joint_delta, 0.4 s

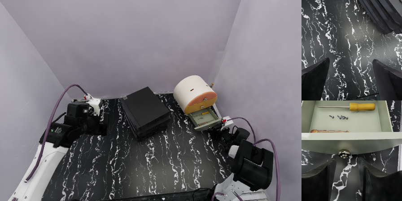R joints -37 100 33 39 -49 -19, 374 -431 62, 92 27 -30, 27 -96 -2, 39. L joints -18 80 91 -58 -3 -3, 323 206 278, 68 -16 -72, -23 -97 -1, 80. Camera -48 -33 873, 65 -2 -76, -7 -100 -3

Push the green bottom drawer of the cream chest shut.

R510504493538498524501
